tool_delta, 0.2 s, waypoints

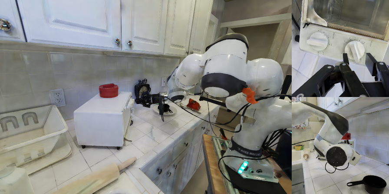R -47 301 809, -99 16 0, -15 -97 -21, 35. Camera 447, 1 32 95, 100 -5 0

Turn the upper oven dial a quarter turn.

R501498502502499463501
